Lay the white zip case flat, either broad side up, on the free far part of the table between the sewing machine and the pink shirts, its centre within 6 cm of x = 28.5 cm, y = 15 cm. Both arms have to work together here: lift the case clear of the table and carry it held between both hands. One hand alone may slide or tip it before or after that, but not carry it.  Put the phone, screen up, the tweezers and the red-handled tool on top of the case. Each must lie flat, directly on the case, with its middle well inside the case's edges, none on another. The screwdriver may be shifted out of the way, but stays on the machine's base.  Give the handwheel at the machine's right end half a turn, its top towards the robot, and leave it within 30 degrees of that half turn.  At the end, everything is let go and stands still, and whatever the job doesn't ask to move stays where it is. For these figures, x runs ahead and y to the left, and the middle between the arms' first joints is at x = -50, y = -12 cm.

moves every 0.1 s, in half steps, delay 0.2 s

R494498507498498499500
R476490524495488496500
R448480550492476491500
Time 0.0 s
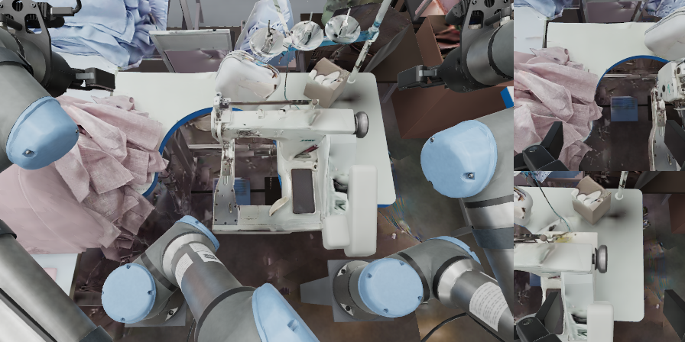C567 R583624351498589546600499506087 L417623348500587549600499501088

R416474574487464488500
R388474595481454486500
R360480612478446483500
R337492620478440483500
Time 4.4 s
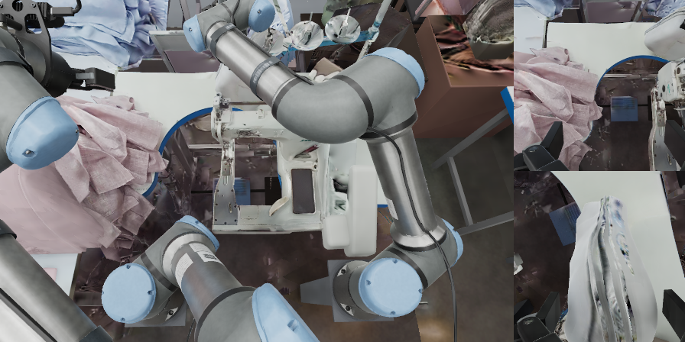C567 R483701436500600500533500594070 L417623348500587549600499501088

R500502500500500500460
R500502500500500500460
R500502500500500500460
hold
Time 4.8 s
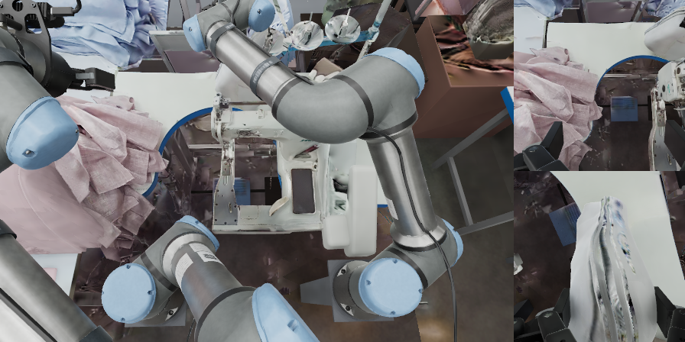C567 R483701436500600500533500594068 L417623348500587549600499501088

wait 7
R501498498500496500490
R501494498500492500490
R501496498500488500490
R500500500500488500490
R498500499500492500490
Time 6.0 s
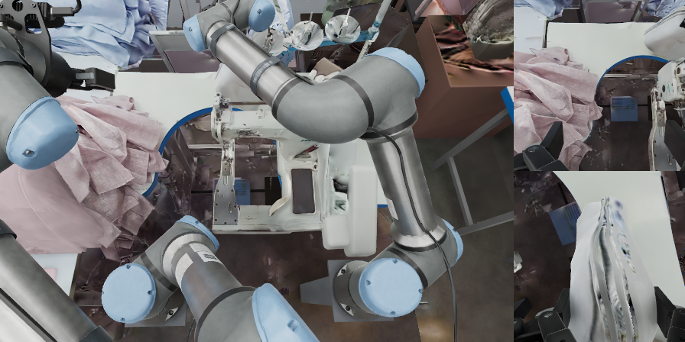C567 R484701436500600500528500596068 L417623348500587549600499501088

hold
hold
hold
hold
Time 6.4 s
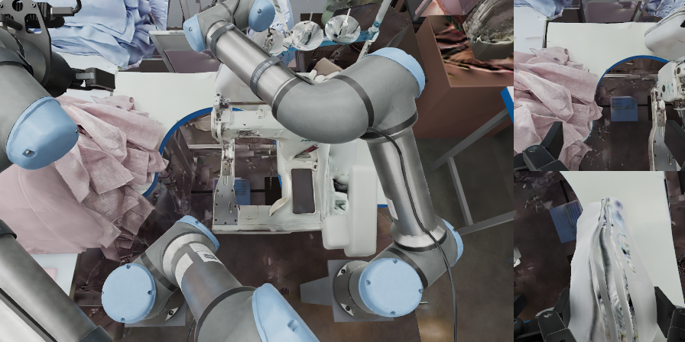C567 R483701436500600500526500597068 L417623348501587549600498501088

L501500504501500498500
L500498515498498493500
L502498530496494484500
L503498549493492475500
L505500564488488468500
L506504581484486462500
L510510595481482459500
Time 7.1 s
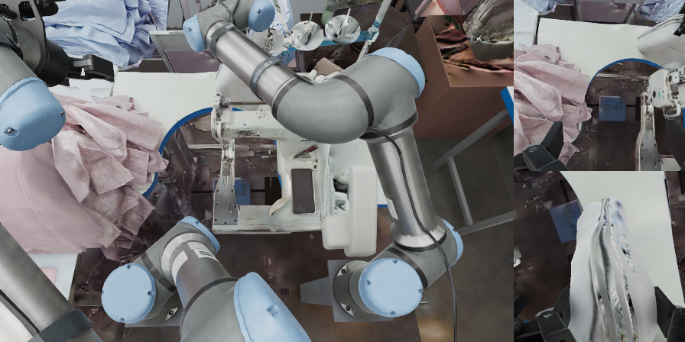C567 R483701436500600500526500597068 L417623355510589545599485506088

L514520610478480454500
L519532622472478452500
L525546632464476450500
L533560638458476451500
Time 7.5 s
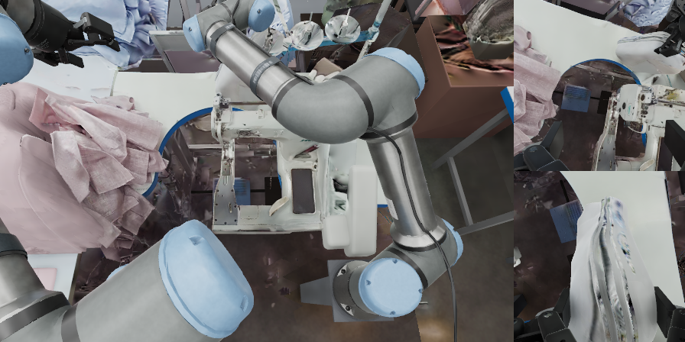C567 R483701436500600500526500597068 L420627378533588533587458525088

L542576643454474451500
L553594642451472453500
L562610638446472457500
L572624633443472461500
